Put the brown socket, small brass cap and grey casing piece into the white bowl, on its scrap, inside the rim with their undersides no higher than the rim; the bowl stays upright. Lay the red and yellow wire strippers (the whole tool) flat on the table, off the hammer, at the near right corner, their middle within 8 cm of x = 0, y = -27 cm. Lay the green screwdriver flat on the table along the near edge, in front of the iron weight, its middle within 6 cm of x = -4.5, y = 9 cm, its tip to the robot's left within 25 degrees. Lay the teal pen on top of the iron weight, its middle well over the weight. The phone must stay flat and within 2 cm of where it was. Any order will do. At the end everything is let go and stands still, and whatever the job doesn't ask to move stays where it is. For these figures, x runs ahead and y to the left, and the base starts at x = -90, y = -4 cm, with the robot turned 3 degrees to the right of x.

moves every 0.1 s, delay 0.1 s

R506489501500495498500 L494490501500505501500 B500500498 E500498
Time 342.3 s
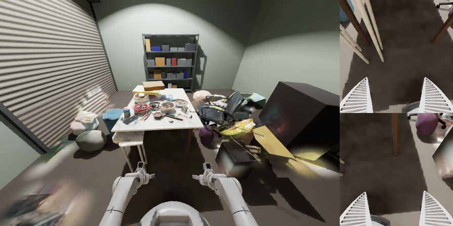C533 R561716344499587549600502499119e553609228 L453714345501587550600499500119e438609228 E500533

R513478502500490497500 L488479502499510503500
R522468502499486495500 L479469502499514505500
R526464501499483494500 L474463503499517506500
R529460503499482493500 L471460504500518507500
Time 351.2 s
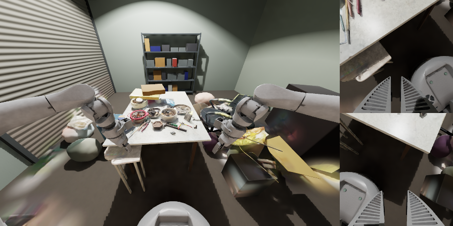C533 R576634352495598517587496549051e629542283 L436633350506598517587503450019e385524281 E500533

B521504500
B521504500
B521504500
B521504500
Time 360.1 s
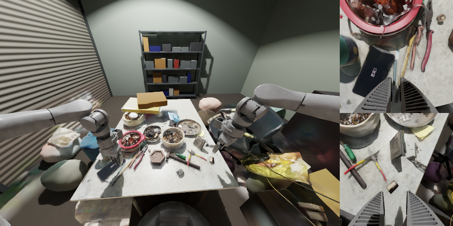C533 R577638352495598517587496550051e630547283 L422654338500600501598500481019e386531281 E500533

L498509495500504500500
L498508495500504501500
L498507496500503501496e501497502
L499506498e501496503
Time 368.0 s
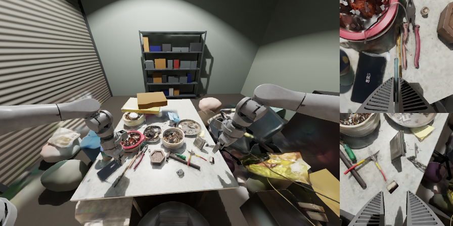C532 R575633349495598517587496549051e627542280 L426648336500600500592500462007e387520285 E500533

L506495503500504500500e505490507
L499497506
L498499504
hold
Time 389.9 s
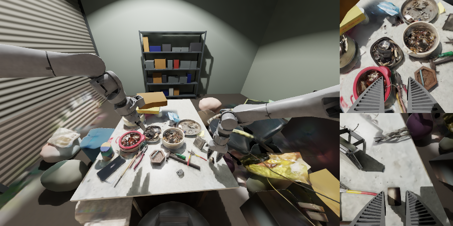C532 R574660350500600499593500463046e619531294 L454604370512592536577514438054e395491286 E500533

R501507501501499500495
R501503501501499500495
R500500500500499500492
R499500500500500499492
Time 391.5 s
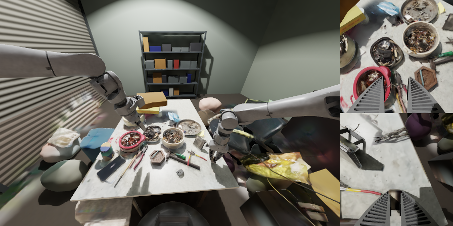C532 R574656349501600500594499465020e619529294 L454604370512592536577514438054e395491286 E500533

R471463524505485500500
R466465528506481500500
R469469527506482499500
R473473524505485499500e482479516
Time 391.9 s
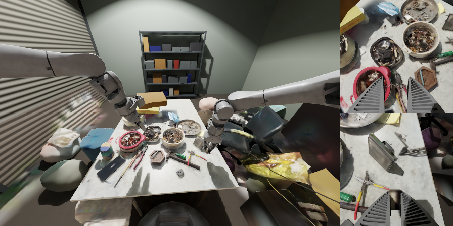C532 R562643358500600506599501485020e616523299 L454604370512592536577514438054e395491286 E500533

R485484515503492500500e489484509
R496492508502497500500
R502498503
R501499501
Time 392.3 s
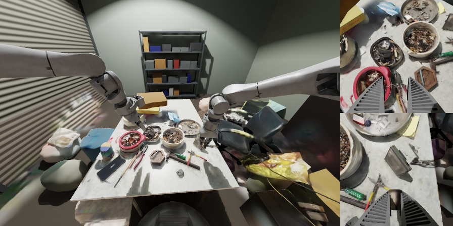C532 R557638363499600510600501495020e612519302 L454604370512592536577514438054e395491286 E500533

hold
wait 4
R497500508502498499500e496500504
R488500527505493499500e486500513
R473500550509485499500e471502524
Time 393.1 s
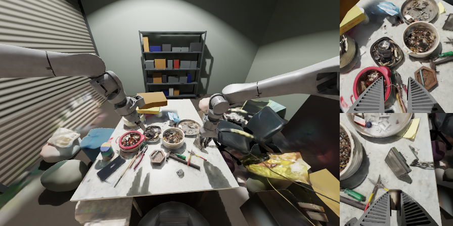C532 R556637365500599512600500498020e610519304 L454604370512592536577514438054e395491286 E500533

R456501561510478499500e457506531
R440502558509474498500e446510534
R430504548507472498500e439514531
R425506532505473498500e438517525
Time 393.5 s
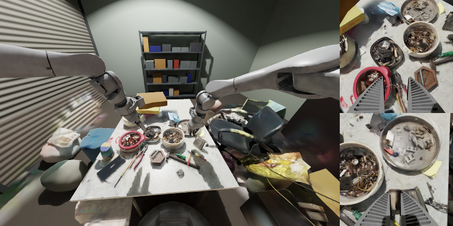C532 R538636390495596526596497529020e594521314 L454604370512592536577514438054e395491286 E500533

R430508518503478498500e442518517
R442508506501483498500e452517511
R463507500499489499500e469512505
R483505497499496500500e486507502
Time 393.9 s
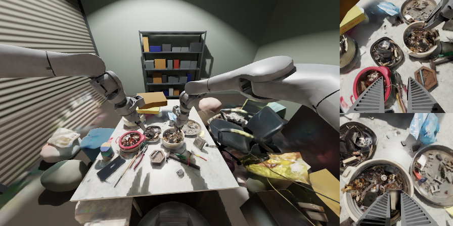C532 R514637398490595528584493554020e575526321 L454604370512592536577514438054e395491286 E500533

R495503498
R498502498
R497501498
R496501499
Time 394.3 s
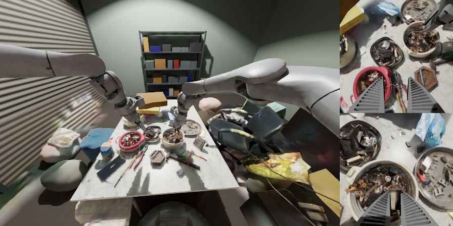C532 R513638397490596528582492556020e572527321 L454604370512592536577514438054e395491286 E500533

R497501499
hold
hold
hold
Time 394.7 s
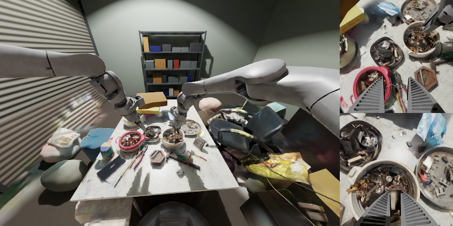C532 R512638397490596528583493556020e572528321 L454604370512592536577514438054e395491286 E500533

hold
R499506501
R499512502
R500512503
R501513502
R502515503
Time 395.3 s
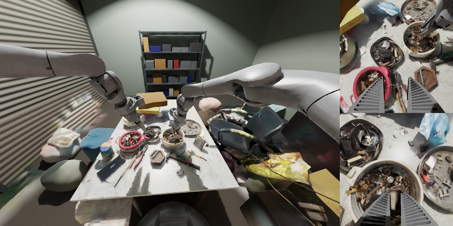C532 R511642397489596527583494556020e571530321 L454604370512592536577514438054e395491286 E500533

R502514502
R502514502
R502515503
R502512502
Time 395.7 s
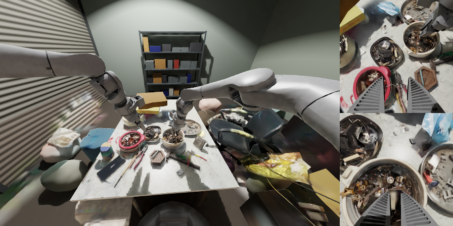C532 R510647398489596527583494556020e569533321 L454604370512592536577514438054e395491286 E500533

R502509502
R502509503
R503507502500499499523
R503504501500499499523
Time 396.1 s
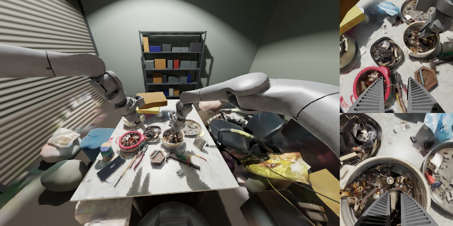C532 R510650398489596527583494556024e568536321 L454604370512592536577514438054e395491286 E500533

R503501501500500499514
R504501501
R504501500
R503501499
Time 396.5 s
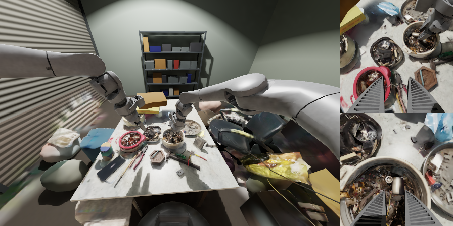C532 R510651399489595528582493556041e567536321 L454604370512592536577514438054e395491286 E500533

R502501499
R502487498
R502473497
R504461495499498500500
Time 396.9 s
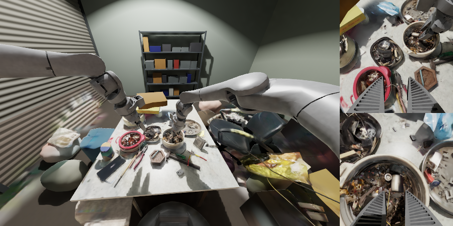C532 R511649398490596527582493556041e568534321 L454604370512592536577514438054e395491286 E500533

R507458493499497500500
R515461485496492498495
R523464478494487496495
R525469479494487495492
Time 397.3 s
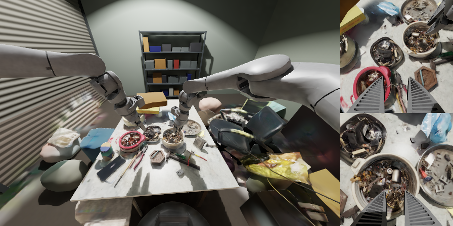C532 R516635392490597521577494563037e573524321 L454604370512592536577514438054e395491286 E500533

R522473482494489495493
R512484490497494497495
R503492498
R500497500
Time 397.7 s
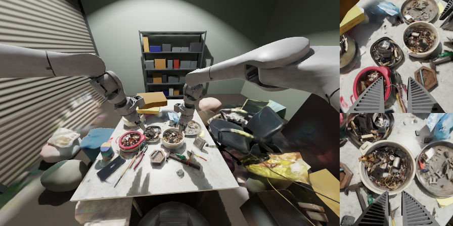C532 R523628386493599514568495573028e575516320 L454604370512592536577514438054e395491286 E500533

R499498501
R499498501
R499498500
hold
hold
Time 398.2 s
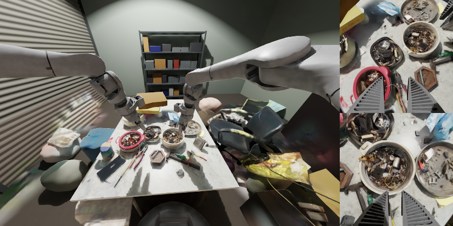C532 R523627386493599514568494573028e575516320 L454604370512592536577514438054e395491286 E500533

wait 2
R509508496499498499500e507502499
R533529482497494496500e520506497
R555552462494489494500e536511493
R559563442491485494500e543515489
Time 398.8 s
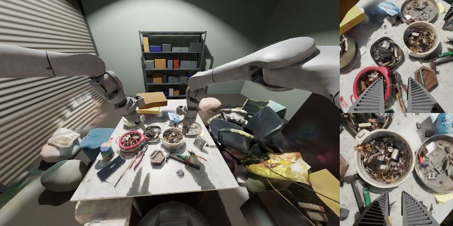C532 R532634382497599511563493577028e580517319 L454604370512592536577514438054e395491286 E500533

R548557435490485497500e540515488
R528538449492489500500e528511490
R509517476496496501500e513505495
R499505494
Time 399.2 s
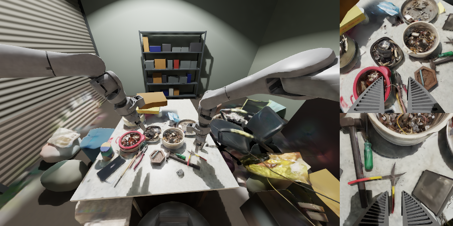C532 R549652361501600500549499587028e593521315 L454604370512592536577514438054e395491286 E500533

R498502499
R498502500
R498502500
R498502500
R499502501
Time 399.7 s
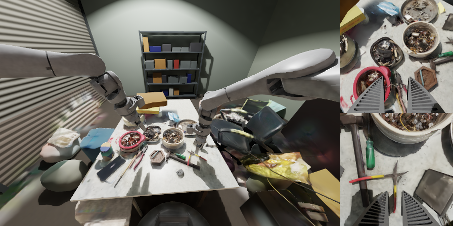C532 R549653360501600500549500587028e593522315 L454604370512592536577514438054e395491286 E500533

hold
hold
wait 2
R503504498501498500500
R506507497
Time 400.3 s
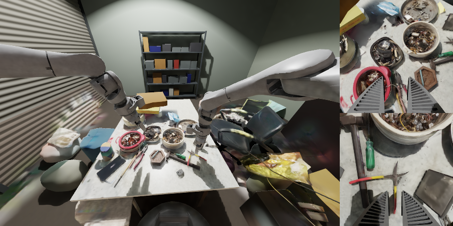C532 R549653361500600500549500587028e593522315 L454604370512592536577514438054e395491286 E500533

R504511497
R502514499
R501511500
R501511500
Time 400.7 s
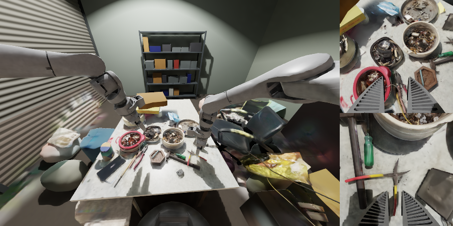C532 R550657360500600501548499588028e594524314 L454604370512592536577514438054e395491286 E500533

R501513501
R501511500
R501510500
R501511501
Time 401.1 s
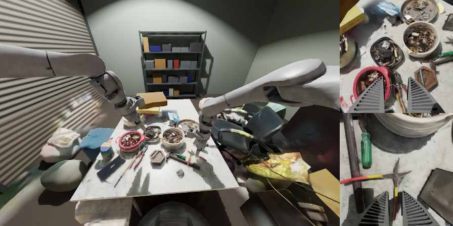C532 R550661359500600500548500588028e594527315 L454604370512592536577514438054e395491286 E500533

R501508501500499500495
R500503501500499500495
R500500501500500500492
R500500501500500500492
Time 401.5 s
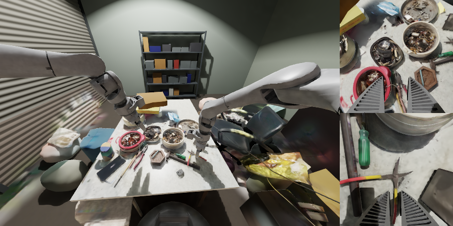C532 R550664360500600501547500588021e593528315 L454604370512592536577514438054e395491286 E500533

R500500500500500500492
R500500500500500500494
R500500500500500500495
R500500500500500500495
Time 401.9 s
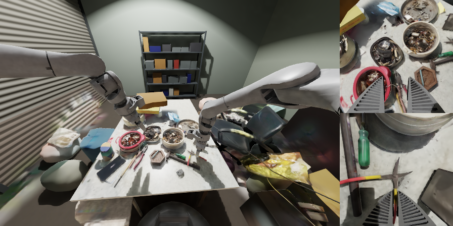C532 R550664360500600500547500588007e593528315 L454604370512592536577514438054e395491286 E500533

R500500500500500500495
R500500500500500500495
R500500500500500500495
R500500500500500500495
R500489500500500500506
R500477500
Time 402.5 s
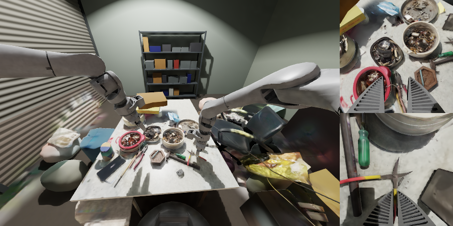C532 R551663360500600500547500588006e593527315 L454604370512592536577514438054e395491286 E500533

R500469501
R500468502
R500479501
R500490501
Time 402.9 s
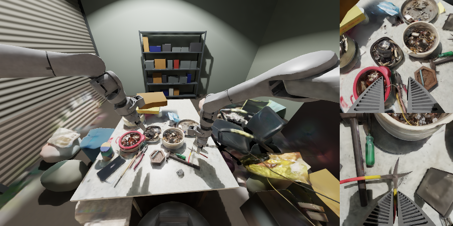C532 R551654360500600501547500588006e595522314 L454604370512592536577514438054e395491286 E500533

R500497499
R499498499
R499498500
R500498500
R500498500
hold
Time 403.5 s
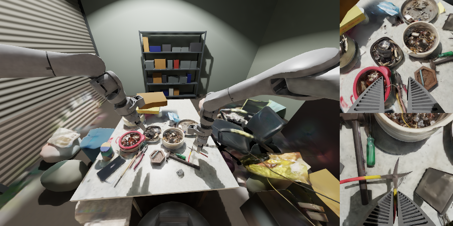C532 R551653360500600501547500588006e595521314 L454604370512592536577514438054e395491286 E500533

hold
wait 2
R506494494
R512489488
R521483483
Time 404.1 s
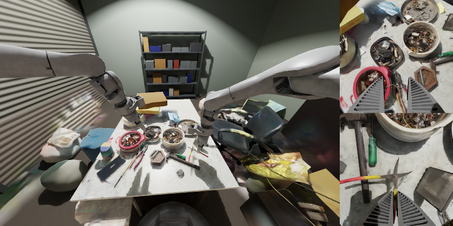C532 R551651358500600500547500588006e597519313 L454604370512592536577514438054e395491286 E500533

R524480480
R522481483
R519483486
R516494490
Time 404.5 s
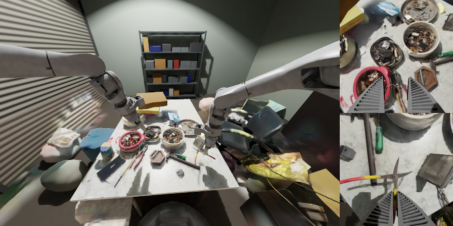C532 R559644350500600500547500588006e605514307 L454604370512592536577514438054e395491286 E500533

R513503493
R511509493
R509510493
R507508494
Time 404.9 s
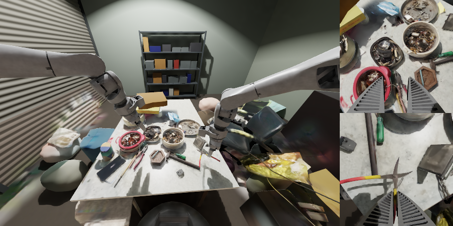C532 R564645346500600500547500588006e610513303 L454604370512592536577514438054e395491286 E500533

R507508494
R507509494
R508510493
R508510492
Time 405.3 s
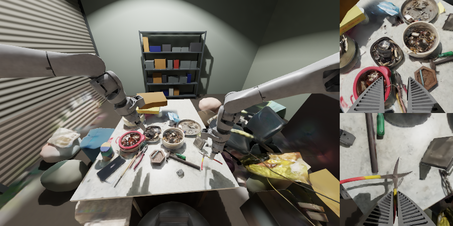C532 R567648344500600500547500588006e612514301 L454604370512592536577514438054e395491286 E500533

R508511491
R505508495
R505508494
R507510493
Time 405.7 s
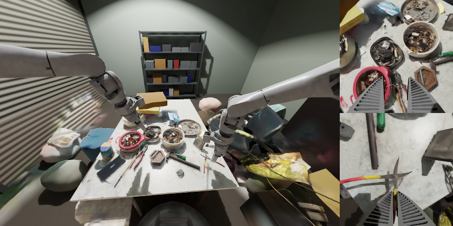C532 R570650341500600500547499588006e615516299 L454604370512592536577514438054e395491286 E500533

R508512491
R508512491
R507510491
R505512493
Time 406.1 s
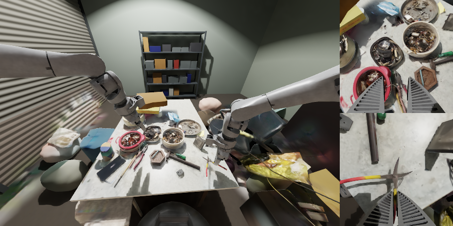C532 R573654338500600500547499588006e617517296 L454604370512592536577514438054e395491286 E500533

R503515495
R503514495
R502514497
R501516500
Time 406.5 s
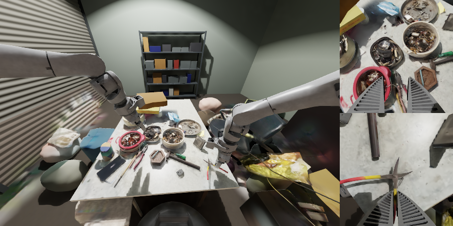C532 R575658336500600500547500588006e618519296 L454604370512592536577514438054e395491286 E500533

R501513500
R500510501
R500510502
R500507502500500500519
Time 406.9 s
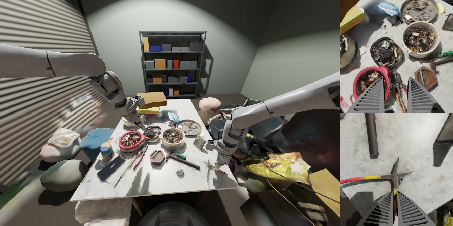C532 R575662336500600500547500588006e618521296 L454604370512592536577514438054e395491286 E500533

R499504502500500500519
R499502502500500500512
R499502500
hold
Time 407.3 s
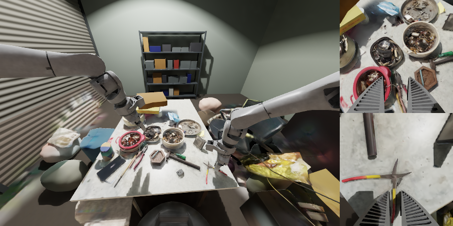C532 R575663336501600500547500588023e617522297 L454604370512592536577514438054e395491286 E500533

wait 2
R499490500
R499479500
R501469500
R503466500
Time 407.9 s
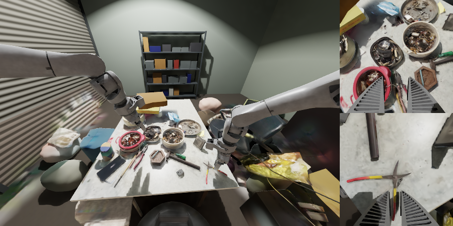C532 R574658336500600500547500588023e618519296 L454604370512592536577514438054e395491286 E500533

R503467500501500500508
R503470500501500500508
R503482500500500499505
R503493500
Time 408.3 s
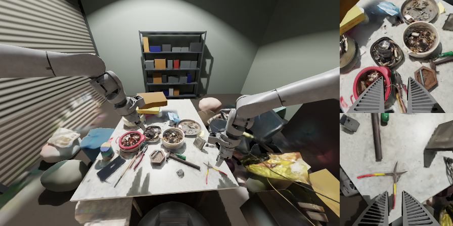C532 R574647336500600501547500588030e620513293 L454604370512592536577514438054e395491286 E500533

R502498499
R502498500
R502499500
hold
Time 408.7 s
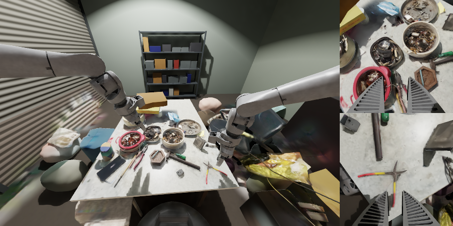C532 R575646336500600500547500588030e619513293 L454604370512592536577514438054e395491286 E500533

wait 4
L502503500e502500503
L508509498498501502500e509498511
L517518496496503503500e520497523
L528528493494505504500e530499534
